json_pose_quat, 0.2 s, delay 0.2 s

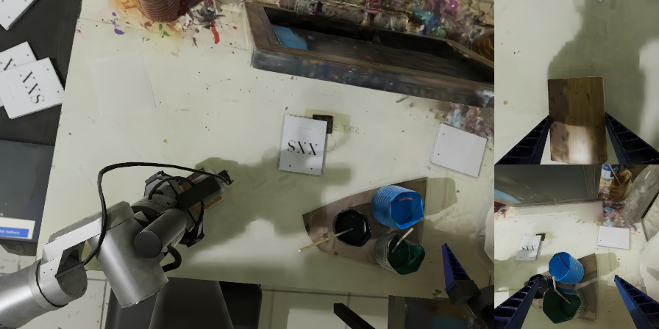R 247 -434 222, 74 16 -66, 9 -99 -14, 103. L 262 31 44, 27 -31 -91, -76 -65 0, 72. Camera 292 41 873, 6 -13 -99, 14 -98 14
{"right": {"position": [0.247, -0.434, 0.222], "rotation": [0.083, -0.910, -0.011, -0.406], "gripper": 0.103}, "left": {"position": [0.262, 0.031, 0.044], "rotation": [0.086, 0.889, -0.407, 0.189], "gripper": 0.072}}

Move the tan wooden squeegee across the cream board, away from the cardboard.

{"right": {"position": [0.248, -0.442, 0.201], "rotation": [0.083, -0.927, 0.125, -0.344]}, "left": {"position": [0.283, 0.039, 0.044], "rotation": [0.085, 0.889, -0.408, 0.190], "gripper": 0.057}}
